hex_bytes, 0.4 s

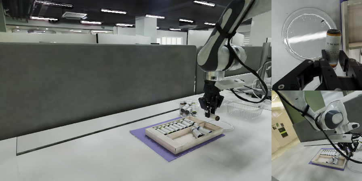R 352 292 759, 1 100 0, -92 0 -38, 22. Camera 350, 0 22 98, 100 1 0

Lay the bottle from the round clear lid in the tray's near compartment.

8B99AE6A78087F9B86FF1
